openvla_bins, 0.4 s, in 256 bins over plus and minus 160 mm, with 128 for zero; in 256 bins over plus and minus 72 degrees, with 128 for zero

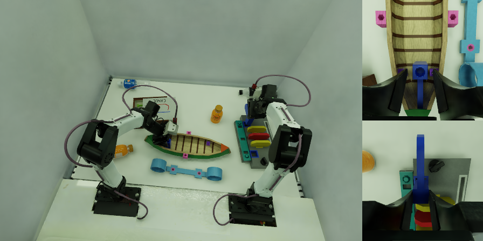R 380 -24 1030, -2 3 100, 100 0 2, 28. L -70 103 981, 68 50 53, -15 81 -56, 49. Camera 944, 2 -56 -83

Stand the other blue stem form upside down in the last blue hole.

128 128 128 128 128 128 0 128 127 128 128 128 128 143
